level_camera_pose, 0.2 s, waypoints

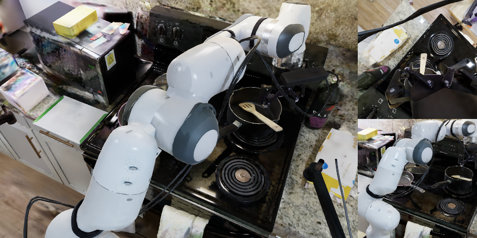R 336 691 664, 6 97 -25, -97 0 -25, 88. Camera 897, 0 74 67, 100 0 0
R584673416506597475403500475088

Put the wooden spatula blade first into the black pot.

done
